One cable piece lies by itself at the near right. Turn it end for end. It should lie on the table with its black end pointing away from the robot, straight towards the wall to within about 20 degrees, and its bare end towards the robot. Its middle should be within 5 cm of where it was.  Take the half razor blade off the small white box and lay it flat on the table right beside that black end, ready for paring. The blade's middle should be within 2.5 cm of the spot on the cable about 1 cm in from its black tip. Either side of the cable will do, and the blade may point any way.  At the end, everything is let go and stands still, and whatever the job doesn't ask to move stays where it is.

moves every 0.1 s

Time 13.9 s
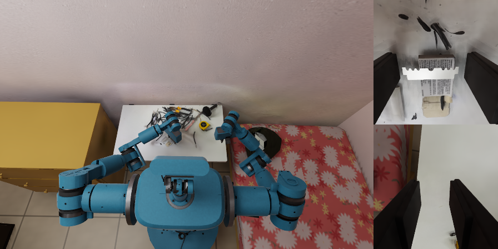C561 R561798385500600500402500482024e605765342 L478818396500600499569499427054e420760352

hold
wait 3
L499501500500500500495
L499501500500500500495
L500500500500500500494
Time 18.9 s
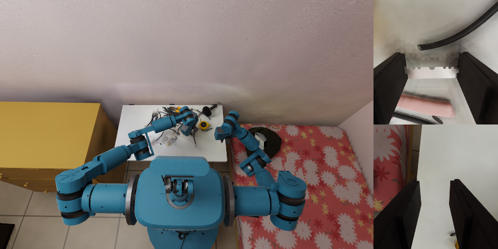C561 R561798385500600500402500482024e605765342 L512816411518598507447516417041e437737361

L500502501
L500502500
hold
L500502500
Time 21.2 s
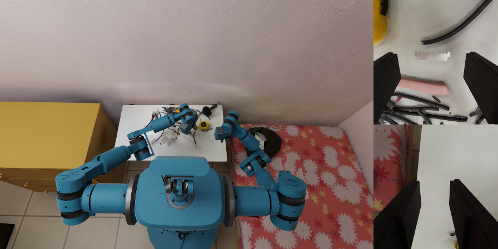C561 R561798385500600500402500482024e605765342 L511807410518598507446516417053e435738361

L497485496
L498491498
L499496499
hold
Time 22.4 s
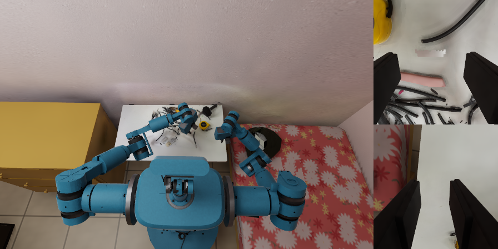C561 R561798385500600500402500482024e605765342 L510804409518598507446516417053e434739362

hold
hold
hold
hold
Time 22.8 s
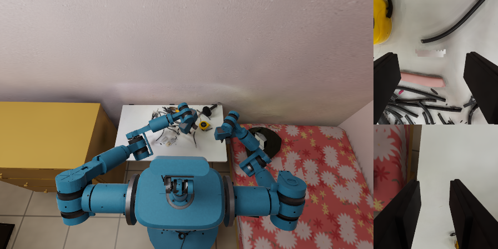C561 R561798385500600500402500482024e605765342 L510804409518598507446516417053e434739362

done
